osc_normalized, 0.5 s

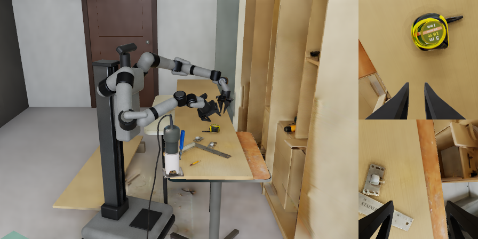R 513 2 187, 39 59 -71, 82 13 56, 61. L 488 316 119, -9 -18 -98, -100 1 9, 18. Camera 908 -1659 795, -32 88 -34, 94 34 0

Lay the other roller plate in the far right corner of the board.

[-0.106, 0.097, -0.698, 0.037, 0.734, -0.180, -0.37, -0.004, 0.009, -0.005, 0.000, 0.000, 0.000, 0.59]
